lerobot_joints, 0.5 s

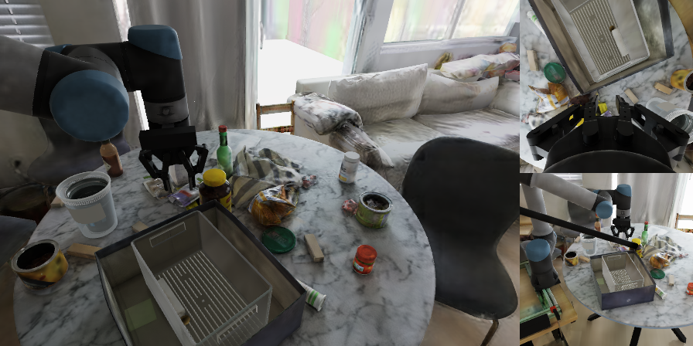R joints -209 -92 118 -116 -90 101, 450 -94 186, 1 0 -100, -76 65 -1, 36. Camera 138 -516 557, 68 47 -57, 58 -82 2
{"j1.pos": -208.8, "j2.pos": -92.0, "j3.pos": 117.6, "j4.pos": -115.9, "j5.pos": -90.0, "j6.pos": 101.5, "grip.pos": 43}

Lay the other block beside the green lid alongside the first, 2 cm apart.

{"j1.pos": -209.8, "j2.pos": -92.4, "j3.pos": 115.7, "j4.pos": -113.1, "j5.pos": -90.0, "j6.pos": 104.3, "grip.pos": 43}
